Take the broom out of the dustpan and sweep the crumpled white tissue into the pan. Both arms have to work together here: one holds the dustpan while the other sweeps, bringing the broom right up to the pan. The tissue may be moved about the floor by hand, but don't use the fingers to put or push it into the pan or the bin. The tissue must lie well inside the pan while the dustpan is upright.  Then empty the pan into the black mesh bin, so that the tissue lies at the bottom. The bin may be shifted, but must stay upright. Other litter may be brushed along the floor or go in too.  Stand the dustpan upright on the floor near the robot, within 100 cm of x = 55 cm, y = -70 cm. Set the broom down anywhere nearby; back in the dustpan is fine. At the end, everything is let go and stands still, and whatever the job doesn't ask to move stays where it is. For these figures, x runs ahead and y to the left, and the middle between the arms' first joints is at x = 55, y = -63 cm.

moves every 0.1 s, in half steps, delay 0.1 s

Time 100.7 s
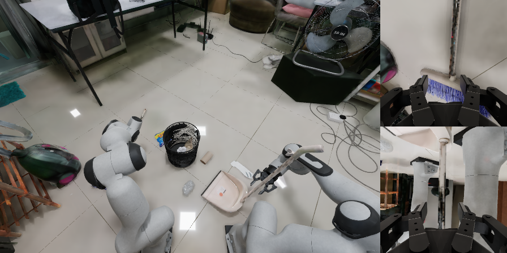C551 R598733321422523442560502420050e643651262 L379763391452582468588546487051e433642316

hold
L501504503
L501506503
L499504504
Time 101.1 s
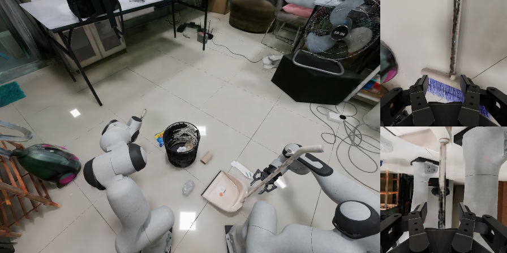C551 R598733321422523442560502420050e643651262 L379762391452582469588546487051e434641315

L499504504
L499502504
L499502504
hold
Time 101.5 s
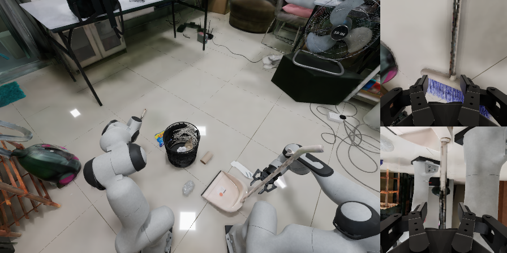C551 R598733321422523442560503420050e644652262 L379763391452582469588546487051e434642315

hold
hold
hold
hold
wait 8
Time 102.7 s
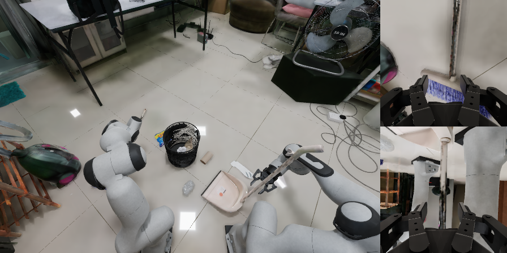C551 R598733321421522442560503420050e644652262 L379763391453582469588546487051e434642316

done
